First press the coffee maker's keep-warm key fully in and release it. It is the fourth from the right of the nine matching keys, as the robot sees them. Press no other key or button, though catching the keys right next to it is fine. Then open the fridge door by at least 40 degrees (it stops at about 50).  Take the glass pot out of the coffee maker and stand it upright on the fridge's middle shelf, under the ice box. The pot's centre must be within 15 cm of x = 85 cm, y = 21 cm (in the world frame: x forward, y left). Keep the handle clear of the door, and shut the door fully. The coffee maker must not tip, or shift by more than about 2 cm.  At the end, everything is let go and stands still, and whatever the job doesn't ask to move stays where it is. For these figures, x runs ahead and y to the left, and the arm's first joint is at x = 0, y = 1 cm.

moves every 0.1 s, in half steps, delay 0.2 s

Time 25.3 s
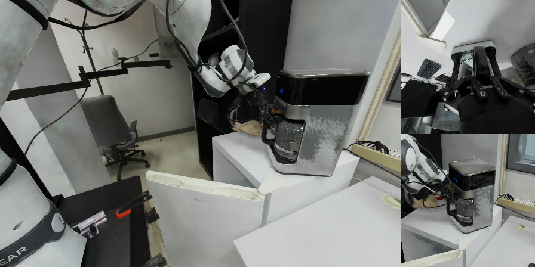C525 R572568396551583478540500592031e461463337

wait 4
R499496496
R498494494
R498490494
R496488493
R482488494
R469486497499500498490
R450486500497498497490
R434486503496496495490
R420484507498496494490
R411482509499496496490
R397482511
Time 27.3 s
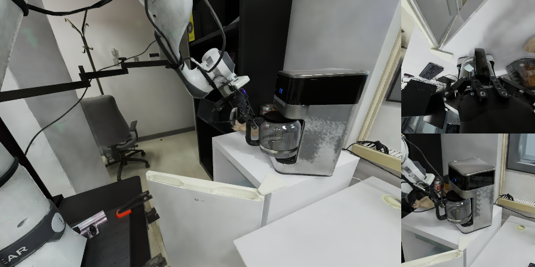C525 R550570399552583479535502594030e451455336

R408468502499500493490
R409466500499500493490
R405464499501500492490
R402460496499500490490
R407458492499502490490
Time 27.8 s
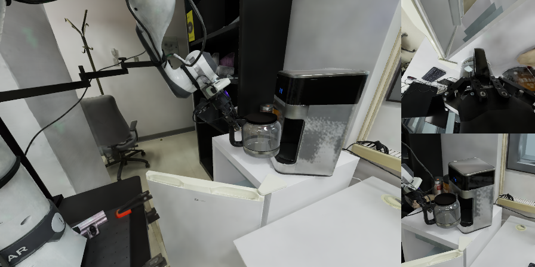C525 R531571402551584481533502594030e444449334

R406456487499500490490
R409450485500500487490
R418446483498500486490
R416450481498500486490
R416454481498498486490
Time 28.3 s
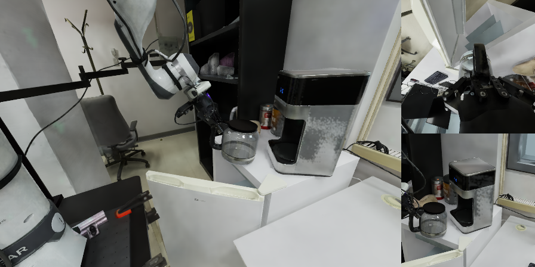C525 R513572401551584482531502595030e437444332

R421458483498498486490
R423470489498498486490
R424480493500498484490
R432486497500498484490
R440500506500500484490
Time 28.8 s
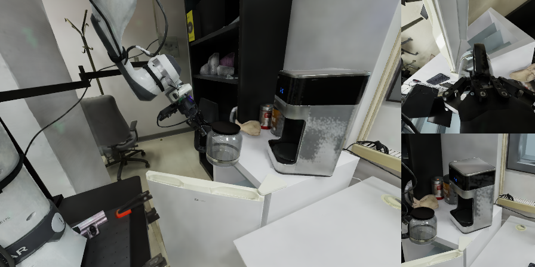C525 R495575400552584483527502596030e431441330

R448510515500500484490
R460514523500500484490
R469530531500500484490
R478542539500502484490
R485544544501502486490
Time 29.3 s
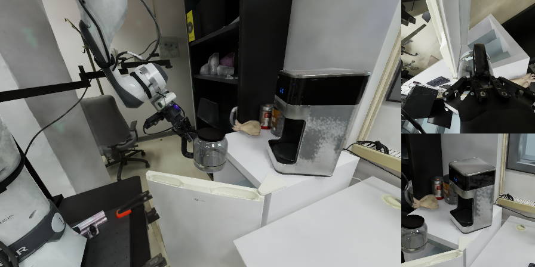C525 R483582401553583484525502597030e429442333

R495546554501502486490
R502542558503502485490
R509536558503502485490
R511528554504502486490
R514514548504502486490
